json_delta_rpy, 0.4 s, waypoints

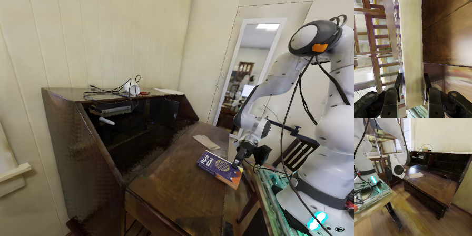R 245 -50 26, 34 84 -41, -15 -39 -91, 35. Camera 391 488 385, 32 -89 -32, -91 -38 17

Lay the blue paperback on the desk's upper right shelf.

{"arm": {"position": {"x": -3.8, "y": 0.8, "z": 64.8}, "rotation": {"roll": 0.5, "pitch": 0.1, "yaw": 0.4}, "grip": 0.00}}
